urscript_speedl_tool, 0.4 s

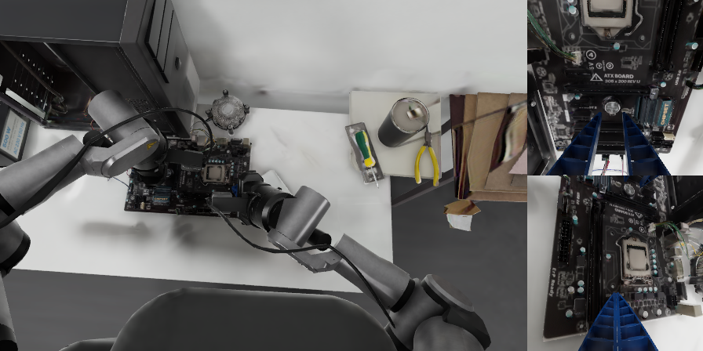R -69 865 188, -49 78 39, 4 -42 91, 0. L -252 851 233, -1 100 0, -3 0 -100, 26. Camera 886, 0 97 25, 100 0 0

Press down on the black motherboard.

speedl(in_tool([-0.001, -0.002, 0.004, 0.00, 0.00, 0.00]), a=5) # right
rq_move(255) # right
speedl(in_tool([0.001, 0.000, 0.007, 0.00, 0.00, 0.00]), a=5) # left
rq_move(192) # left
